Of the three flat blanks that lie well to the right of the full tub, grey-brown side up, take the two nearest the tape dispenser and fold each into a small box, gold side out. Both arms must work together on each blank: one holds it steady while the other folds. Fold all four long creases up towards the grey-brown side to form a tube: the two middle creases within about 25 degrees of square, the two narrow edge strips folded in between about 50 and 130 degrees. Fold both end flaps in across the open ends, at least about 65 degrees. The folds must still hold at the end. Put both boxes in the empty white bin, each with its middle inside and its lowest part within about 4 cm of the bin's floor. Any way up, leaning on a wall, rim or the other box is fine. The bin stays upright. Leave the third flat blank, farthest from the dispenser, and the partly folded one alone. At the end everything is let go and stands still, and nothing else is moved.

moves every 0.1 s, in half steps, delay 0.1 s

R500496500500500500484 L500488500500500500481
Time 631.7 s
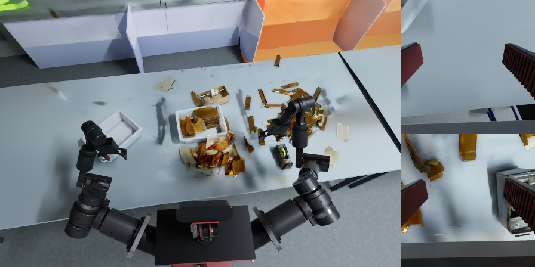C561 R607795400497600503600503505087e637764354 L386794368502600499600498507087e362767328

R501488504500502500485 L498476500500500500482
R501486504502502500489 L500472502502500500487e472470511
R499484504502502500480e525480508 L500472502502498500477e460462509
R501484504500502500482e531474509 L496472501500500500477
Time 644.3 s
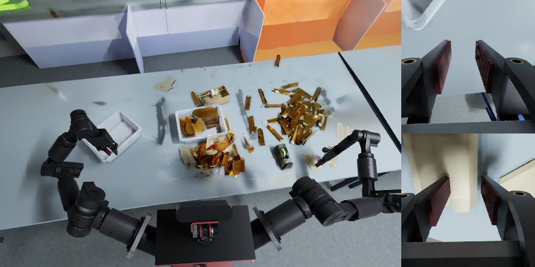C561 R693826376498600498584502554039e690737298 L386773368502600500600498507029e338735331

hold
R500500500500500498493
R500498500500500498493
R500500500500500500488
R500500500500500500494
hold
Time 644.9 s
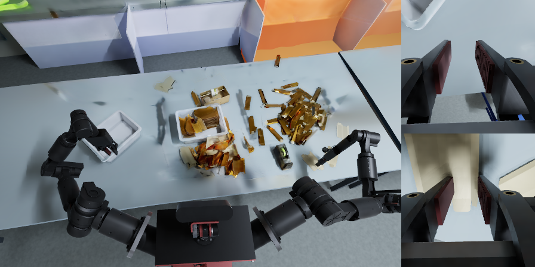C561 R693826376499600498584502554026e690737297 L386773368502600500600498507029e338735331

hold
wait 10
R500498500503500496500
R498500500505502493500
R498500498506500489500
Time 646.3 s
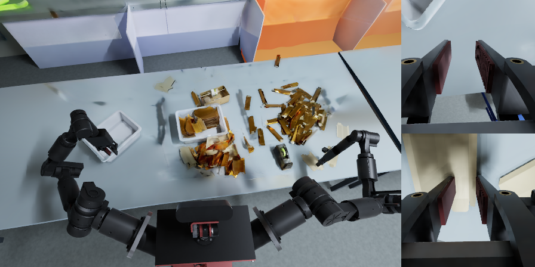C561 R692826376501600500585499553025e690737296 L386773368502600500600498507029e338735331

R498498498509500485500
R498498498511500484495
R498498498511498482495
R498496498511498482495
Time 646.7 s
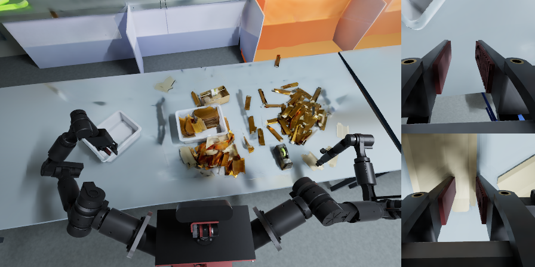C561 R692825376513599507584485553023e690737290 L386773368502600500600498507029e338735331

R496498497511500482500
R496500497506500489500
hold
hold
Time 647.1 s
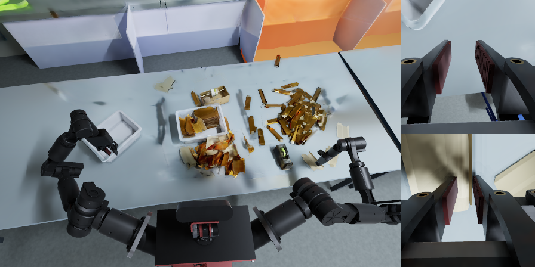C561 R692825376521597512582476552020e689737286 L386773368502600500600498507029e338735331

hold
R500500500
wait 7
R500498500497500506500
R502494502494502509500
R505496505491502515490
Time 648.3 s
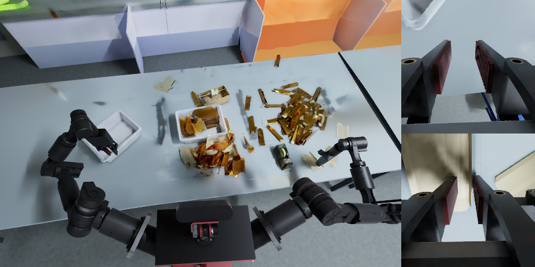C561 R692825376517598509583480552020e690737288 L386773368502600500600498507029e338735331

R505498505488500520490
R505500507491502519491
R505502507491502517500
R505502505494502511494
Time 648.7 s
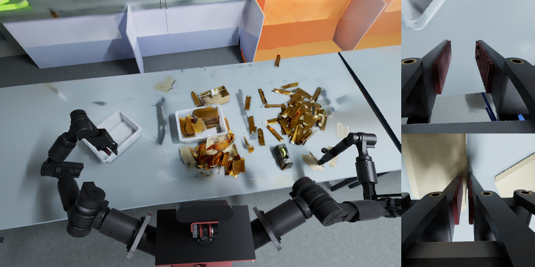C561 R694825376504600501584496553004e690737294 L386773368502600500600498507029e338735331

R503500505497502508500
hold
hold
R500492502
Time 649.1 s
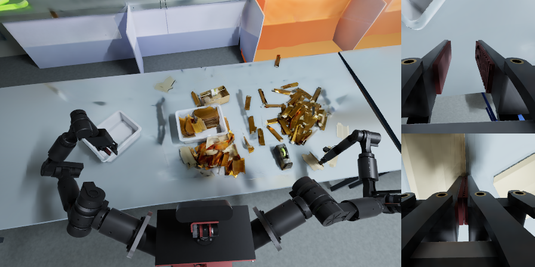C561 R694825377500600499585500553000e690736297 L386773368502600500600498507029e338735331

R500484502
R500462500
R500442500
R502416502
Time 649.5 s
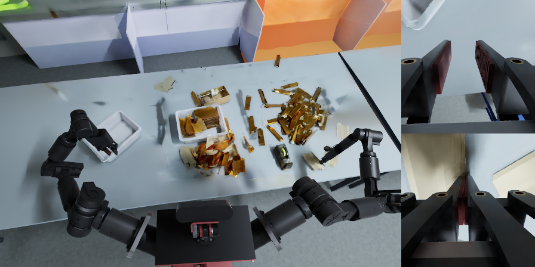C561 R694816376500600499585500553000e692732298 L386773368502600500600498507029e338735331

R502400502
R502392500
R502392500
R502402502
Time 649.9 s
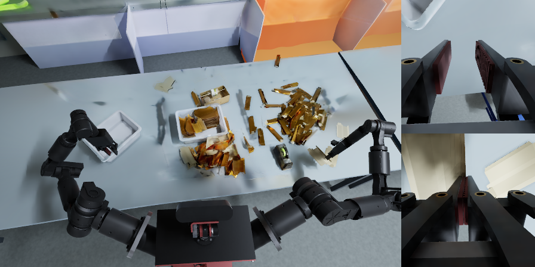C561 R694794376500600499585500553000e694723300 L386773368502600500600498507029e338735331

R502412502
R502436502
R502456502
R500478502
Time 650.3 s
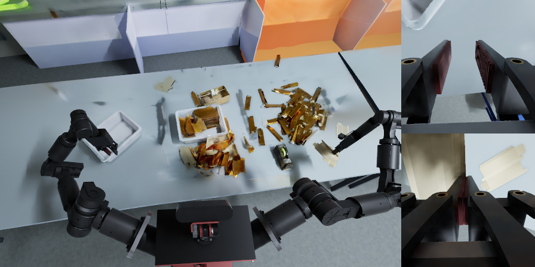C561 R694783376501600499585500553000e694718302 L386773368502600500600498507029e338735331

R500492502
hold
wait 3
R502498502500502498500e500498500
R507490505503504496500e500494502
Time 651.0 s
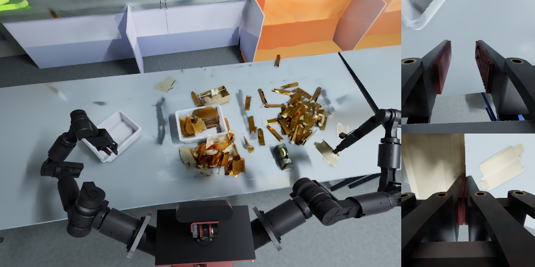C561 R694782377501600499585500552000e694716303 L386773368502600500600498507029e338735331

R514476513503508494500e501486506
R519464520503512492500e502474513
R524450527506514489500e501466516
R527438531507518485500e500460520
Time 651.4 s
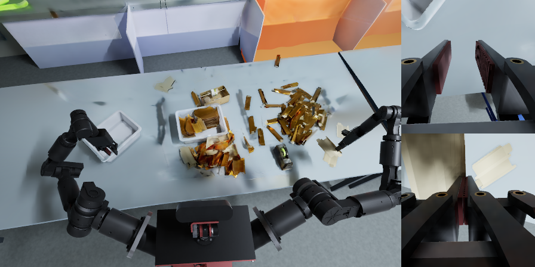C561 R698773381508600503590492544000e694711305 L386773368502600500600498507029e338735331

R526428537509520483500e497452526
R525416545511522484500e497446528
R522406550513524482500e492440535
R515398555515524482500e489438539
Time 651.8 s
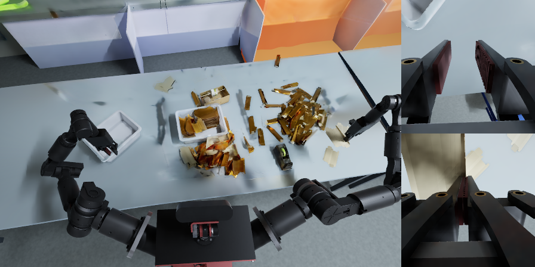C561 R703755391521597509594478525000e693700312 L386773368502600500600498507029e338735331

R505390562518526481500e482434544
R494384568522528481500e477430549
R479382572523526484500e471430552
R465382575525524484500e463430559
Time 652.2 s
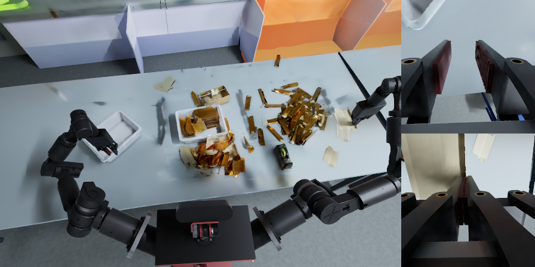C561 R702734403534593517594466503000e689688320 L386773368502600500600498507029e338735331

R447382580527524484500e454430563
R431386583526524488500e446432568
R412394584528522493500e437438570
R394400585531520495500e431444571
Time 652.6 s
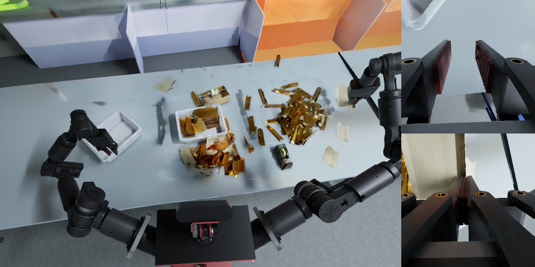C561 R688710420545585528589461476000e678675334 L386773368502600500600498507029e338735331

R378414582531518497500e424452572
R360428579530516501500e416460575
R345444574530514505500e408468573
R334462566527514509500e402478572
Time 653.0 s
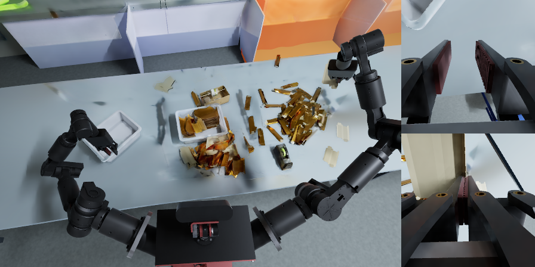C561 R661695436548578540584471455000e661666348 L386773368502600500600498507029e338735331

R323478558524512512500e394488571
R315494549524512516500e393498567
R311512538521512520500e390508562
R306528527516510523500e386518557
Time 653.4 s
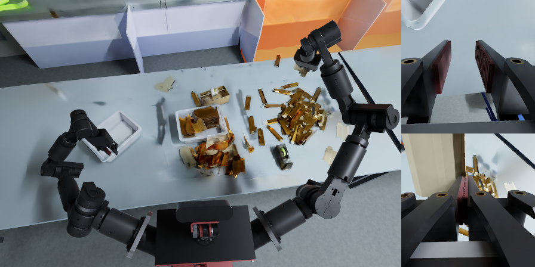C561 R623692446544575549581492441000e640665362 L386773368502600500600498507029e338735331

R305544514512510524500e385528551
R307558501507512528500e385536545
R313568488505514529500e388544537
R320576474501514529500e391550530
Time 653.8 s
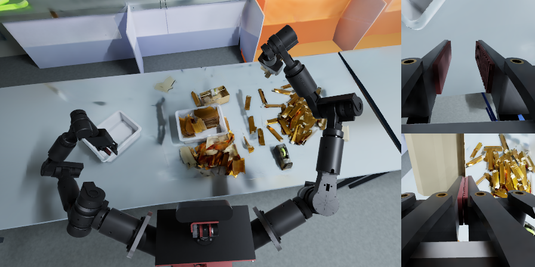C561 R584703447533579551572514432000e617672371 L386773368502600500600498507029e338735331

R328584462497514530500e395556520
R338588451493516529500e400558513
R346590442489518529500e402560505
R356592432485518528500e407564500
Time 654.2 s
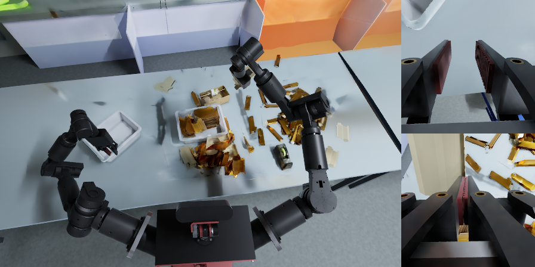C561 R550721438521587544557526422000e596683374 L386773368502600500600498507029e338735331

R365590424483520526500e412564493
R378586420482520523500e419562488
R389582416482520521500e426560483
R401578414480522519500e432556480
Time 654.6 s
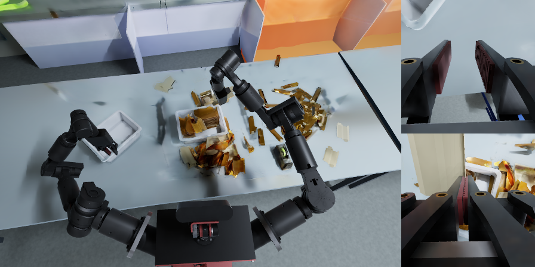C561 R523740419509595529536524410001e577697372 L386773368502600500600498507029e338735331

R410572413479520515500e437552475
R421564415480520513500e442546474
R431556419480520511500e450544473
R440550425480516509500e456540474
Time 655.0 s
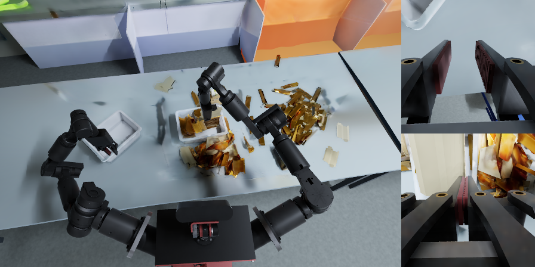C561 R509752404504599516520514403001e567706367 L386773368502600500600498507029e338735331

R450544428483514507500e464536475
R458536438485514505500e469530478
R466528449487512504500e475524481
R475522459489510502500e480518484
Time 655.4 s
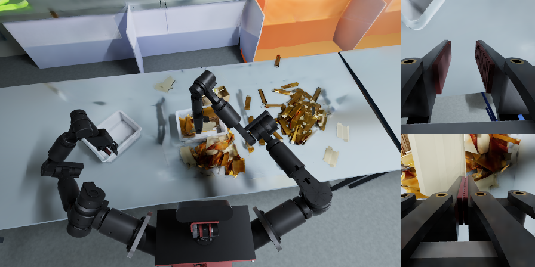C561 R499760391501600503509503400001e560712363 L386773368502600500600498507029e338735331

R483516471494506501500e486514489
R491510482496504501500e493508495
R495504493e498504498
hold
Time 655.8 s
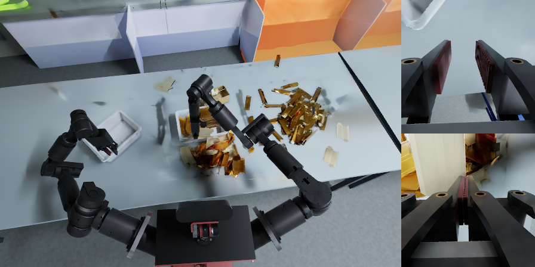C561 R498762388500600500506500400001e559714361 L386773368502600500600498507029e338735331

hold
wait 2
L518506503499502494500e504508501
L572518508496506477500e517530505
L642530515492512454500e537558509
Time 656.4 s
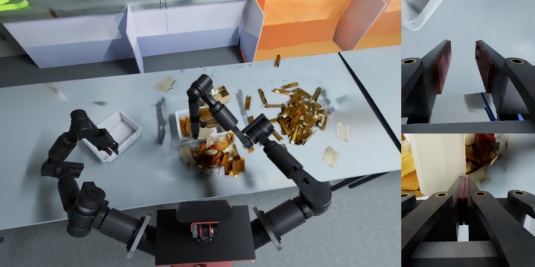C561 R498762387500600500506500400001e558714361 L392775369509600499599491506029e341739332

L701528521488516431500e556584506
L740512524485514414500e573602499
L751486530484506404500e588614487
L741460540483496402500e598616473
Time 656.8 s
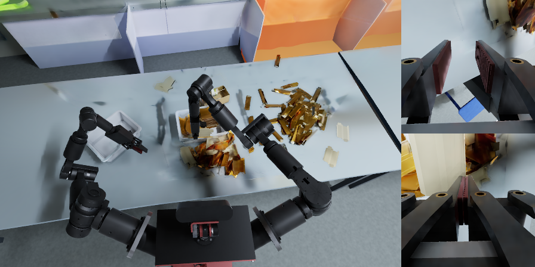C561 R498762387500600500506500400001e558714361 L440776375563577488577437499029e354756331

L714448554480486403500e604610461
L674448571479476411500e606600450
L631462578477472425500e599582444
L592482575478472439500e586562448
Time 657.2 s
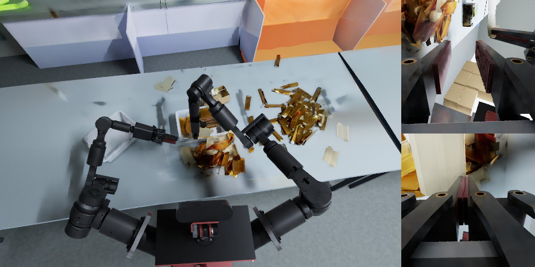C561 R498762387500600500506500400001e558714361 L477766390597522494522404516029e373775323

L561498559481476458500e567546453
L533504534486484475500e540526468
L512502512494494491500e517510485
hold
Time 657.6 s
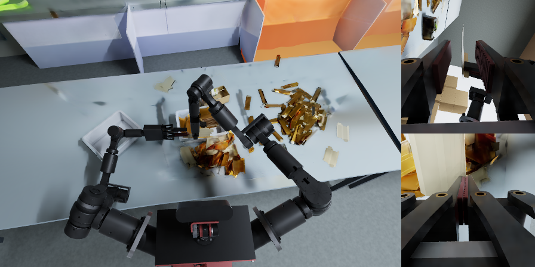C561 R498762387500600500506500400001e558714361 L485765398600501505499403526029e384783317

hold
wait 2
L513500498
L524500500
L518500501
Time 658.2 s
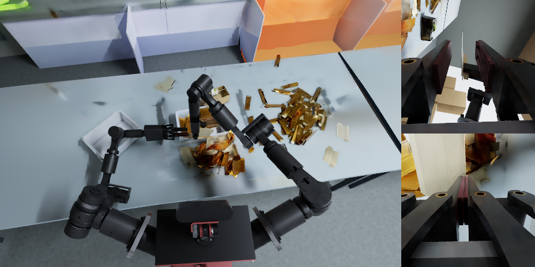C561 R498762387500600500506500400001e558714361 L487766398600501505499404527029e385783316

L516500499
L520500500
L520500500
L518500501
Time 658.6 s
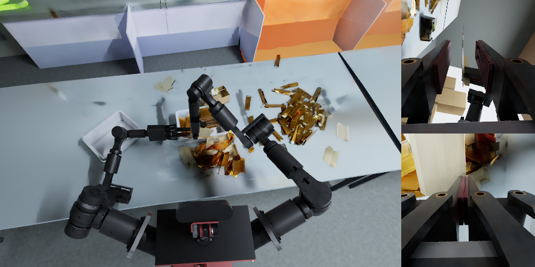C561 R498762387500600500506500400001e558714361 L491766398600501505499404527029e387783317

L516500501
L514500498
L514500498
L512500500
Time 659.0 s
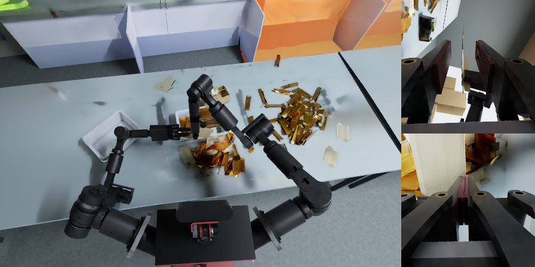C561 R498762387500600500506500400001e558714361 L494766398600501505499404527029e389784317

L512498500
L510500500
L510500500
L510500500
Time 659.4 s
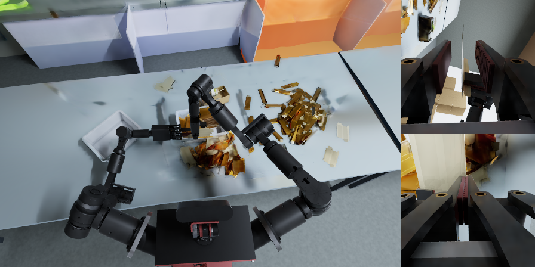C561 R498762387500600500506500400001e558714361 L496766398600501505499404527029e390784317

L508500499
L506500499e492498501
L506500501500500500494e490498500
L504500501500500500494
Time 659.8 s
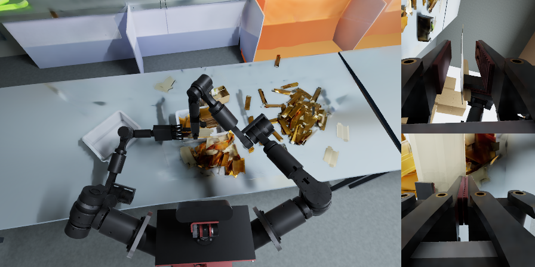C561 R498762387500600500506500400001e558714361 L498765398600501505499404526028e390783318

L504500501500500500495
L504500501
L506500501
L506502501
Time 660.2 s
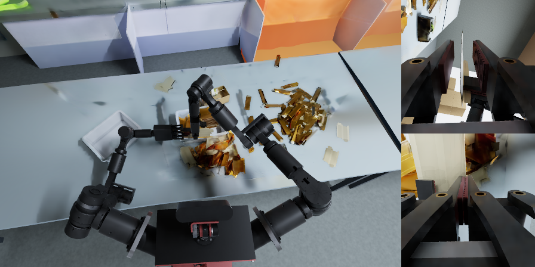C561 R498762387500600500506500400001e558714361 L499766399600501505499404527022e390783318

L504500501
L504500501
L504500501
L504500501
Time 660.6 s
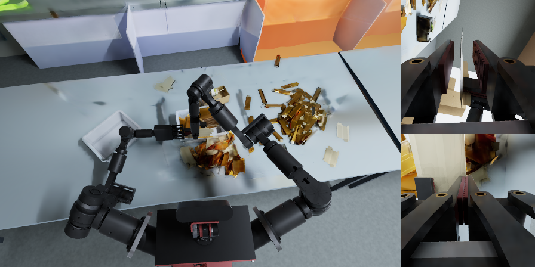C561 R498762387500600500506500400001e558714361 L499765399600500505499404527022e390783318

L504500503e489496502
L504500503e489496502
L502502502
hold
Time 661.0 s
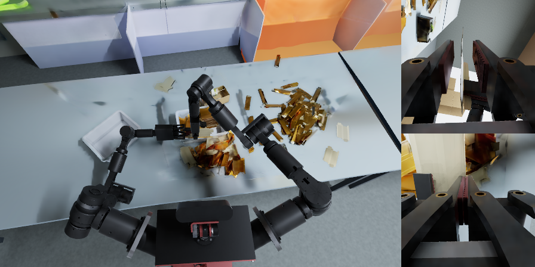C561 R498762387500600500506500400001e558714361 L500766399600501505499404527022e389783319

hold
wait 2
L500500498500500500491
L499500496500500500491
L499500496500500500494
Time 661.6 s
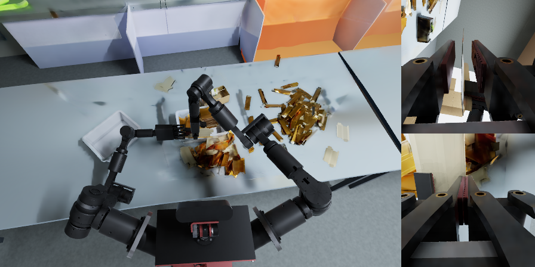C561 R498762387500600500506500400001e558714361 L500766399600501505499404527012e389783319

hold
L500500498500500500488
L500500498500500500488
L500500500500500500495
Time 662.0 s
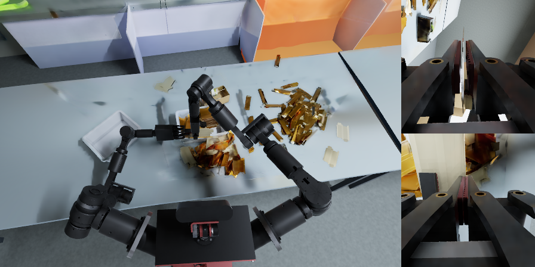C561 R498762387500600500506500400001e558714361 L500766399600501505499404526000e389783319

hold
hold
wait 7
R500500500500500500514
R500500500500500500509
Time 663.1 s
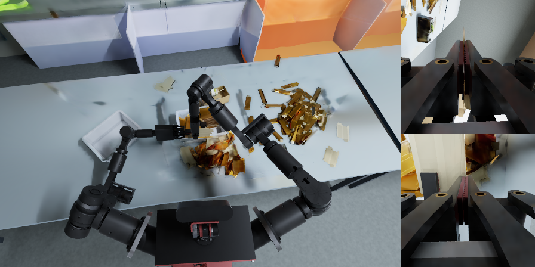C561 R498762387500600500506500400005e558714361 L500766399600501505499404526000e389783318

R500500500500500500508
hold
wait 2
R503490505496500513509
R506482511491502529509
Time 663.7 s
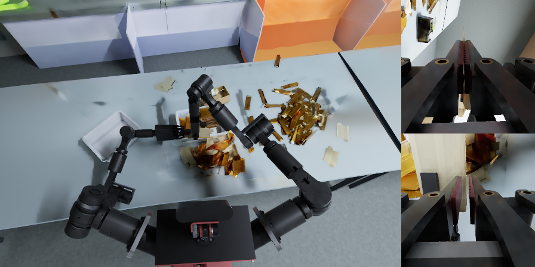C561 R497761387496600499507499400010e561716363 L500766399600501505499404526000e389783318

R511484518488502532522
R514490523489502529518
R513494519492502521512
R511498518492502521524
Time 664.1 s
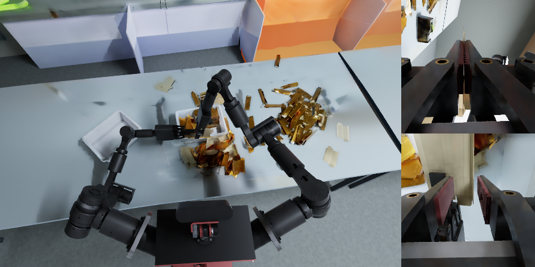C561 R500758391477597492505493400032e570725367 L500766399600501505499404526000e389783318

R513502520490502525522
R513504519492502521516
R509510516492504525524
R503514519489506530521
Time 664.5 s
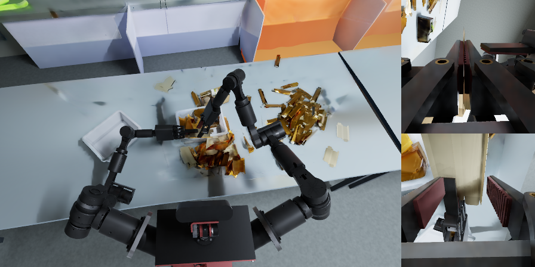C561 R501759394459590486507487401058e577734368 L500766399600501505499404526000e389783318

R501518516486506532527
R498518512486506534515
R497514506486508534510
R498510500486508532500
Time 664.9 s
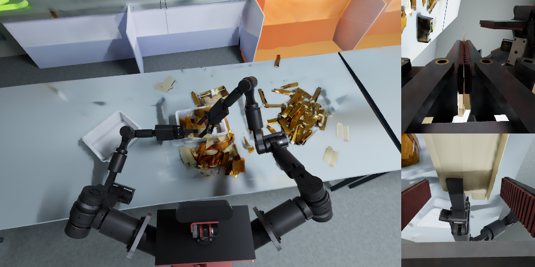C561 R501762397438576480506479402083e584748365 L500766399600501505499404526000e389783318

R499510496488508532500
R499512496488510534500
R499516496492510535500
R499518496494510533500
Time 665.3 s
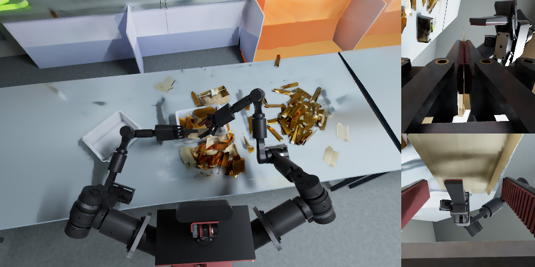C561 R500763396420556480506474404083e587761356 L500766399600501505499404526000e389783318

R501514496497506520500
R501512496497504516500
R499510496498506522500
R501514496498508522500
